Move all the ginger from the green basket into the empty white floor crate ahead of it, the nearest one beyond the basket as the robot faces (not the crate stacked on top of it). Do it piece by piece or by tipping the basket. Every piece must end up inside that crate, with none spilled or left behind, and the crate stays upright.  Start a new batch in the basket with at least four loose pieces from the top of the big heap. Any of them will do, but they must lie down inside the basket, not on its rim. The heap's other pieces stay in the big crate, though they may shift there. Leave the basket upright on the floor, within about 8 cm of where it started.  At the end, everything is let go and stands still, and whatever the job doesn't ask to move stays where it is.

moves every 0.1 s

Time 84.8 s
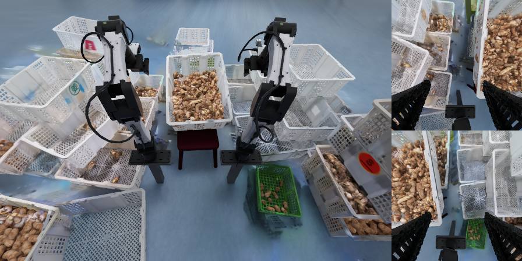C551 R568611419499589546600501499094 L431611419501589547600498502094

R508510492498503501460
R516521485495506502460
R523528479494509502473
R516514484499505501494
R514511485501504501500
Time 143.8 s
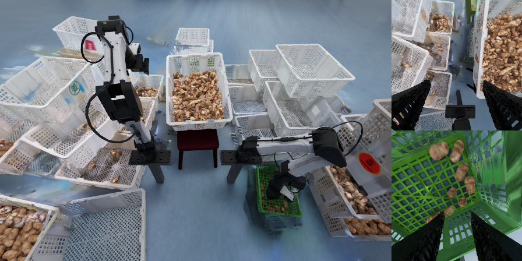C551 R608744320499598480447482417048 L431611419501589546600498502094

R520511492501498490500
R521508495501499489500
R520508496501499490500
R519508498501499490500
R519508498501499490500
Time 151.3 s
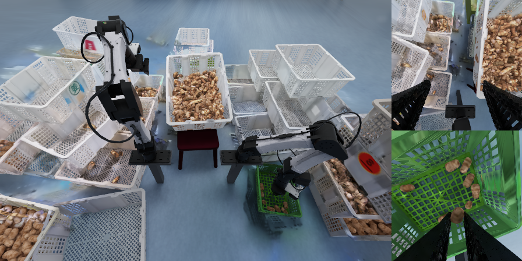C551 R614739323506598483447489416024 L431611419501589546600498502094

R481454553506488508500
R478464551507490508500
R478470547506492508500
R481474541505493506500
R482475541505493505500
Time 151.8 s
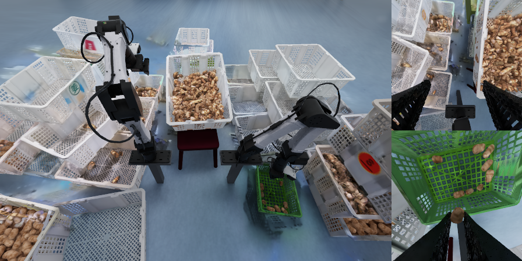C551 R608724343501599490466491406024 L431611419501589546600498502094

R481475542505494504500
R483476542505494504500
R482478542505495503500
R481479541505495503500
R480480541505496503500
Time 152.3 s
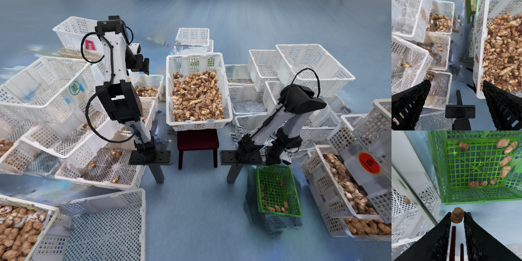C551 R605717358499600495479495402024 L431611419501589546600498502094

R481483542505496502500
R482486542505496502500
R484488543505496501500
R489493544504496500500
R497497547505496498500
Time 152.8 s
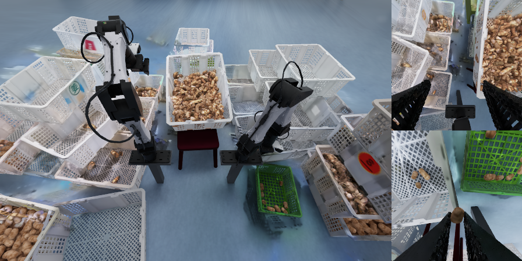C551 R597714374497600498493498400024 L431611419501589546600498502094

R502500549505496497500
R503511546505496498500
R504518543504496497500
R508522544505496496500
R512526544506496494500
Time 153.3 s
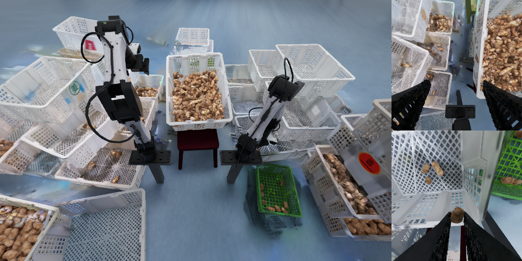C551 R595720390496600498505499400024 L431611419501589546600498502094

R514529544507496493500
R513532542506496493500
R512534538505497494500
R511536535505497494500
R510535530505498494500
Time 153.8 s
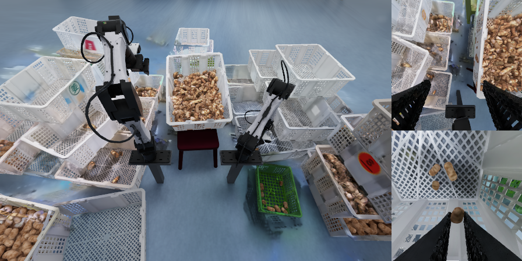C551 R596736401498600499512500401024 L431611419501589546600498502094

R509524523504499495500
R509521519503500495500
R510519517503500496500
R509520514502500496500
R506518510501500497500
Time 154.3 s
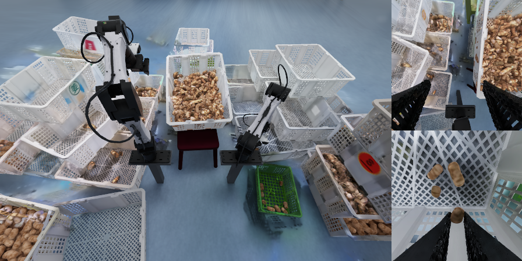C551 R596745404497600499514499401024 L431611419501589546600498502094

R506513509501500497500
R506511510502501497500
R506509509502501496500
R506509508502501497500
R505509508501501497500
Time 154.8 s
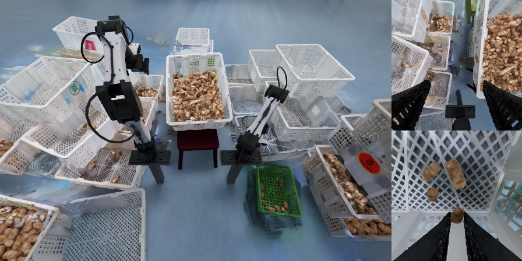C551 R596750404497600498514498401024 L431611419501589546600498502094

R506509508501501497500
R506508508501501497500
R505505506501500497500
R504503506501500497500
R504501506502500497500
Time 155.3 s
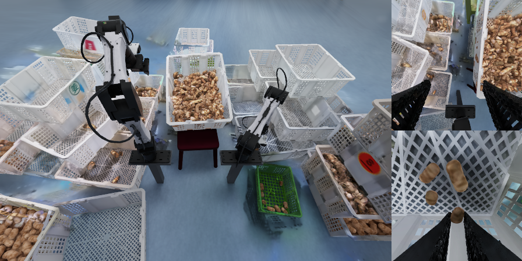C551 R597752405496600498514498401024 L431611419501589546600498502094

R505501506502500497500
R505501506502500497500
R504501506501500497500
R504501505501500497500
R503501504
R503500502
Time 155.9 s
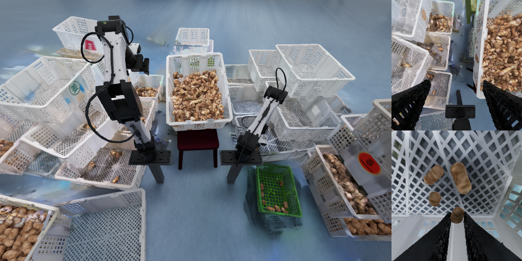C551 R597752406498600499514499401024 L431611419501589546600498502094

R502500500
hold
hold
hold
hold
hold
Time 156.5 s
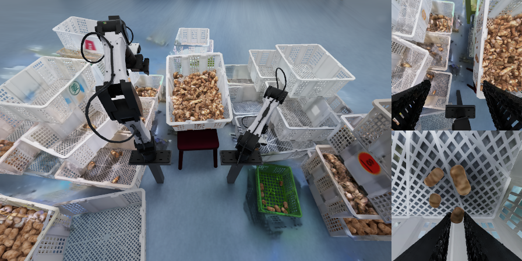C551 R598752406499600499514499401024 L431611419501589546600498502094

R501490500500500500522
R502480501500500500522
R503457497500501500513
R504435492
R505422483500501501500
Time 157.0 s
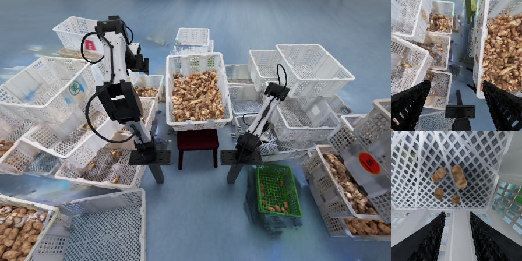C551 R598741406501600501513500401045 L431611419501589546600498502094

R503423473499501502500
R497433452496502505500
R489442438494501507500
R485456437494500508500
R484467442495499507500
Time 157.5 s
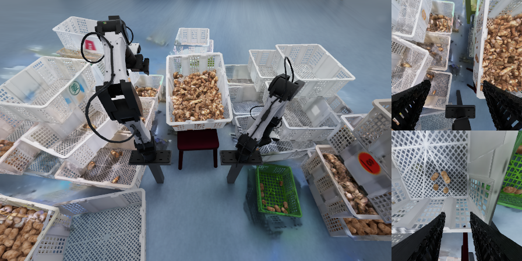C551 R601717392501600501506501400045 L431611419501589546600498502094

R483474448496498507500
R484482461497497506500
R487487461498498506500
R490492458498499506500
R490494449498501506500
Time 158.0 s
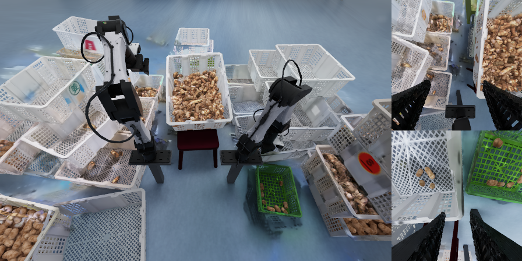C551 R599713376497600498502498400045 L431611419501589546600498502094

R489494461499499505500
R492499465500498505500
R496504464500498504500
R499508457501500505500
R496509466500499504500
